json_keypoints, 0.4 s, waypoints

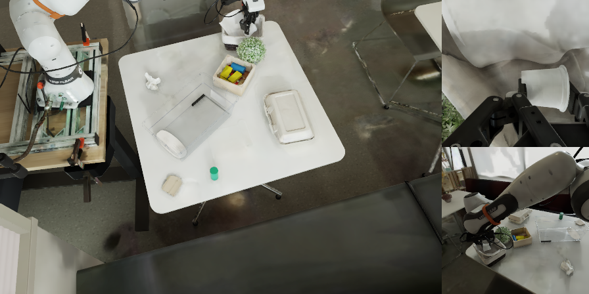R 741 239 64, 1 0 -100, 64 77 1, 43. Camera 497 -901 1200, 4 45 -89, 99 -12 -2
{"arm": {"points": [739.6, 239.3, 183.6, 721.1, 215.0, 63.3, 761.5, 263.8, 63.9]}}

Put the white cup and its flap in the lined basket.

{"arm": {"points": [739.5, 238.3, 183.6, 730.8, 226.7, 63.6, 749.6, 249.4, 63.7]}}
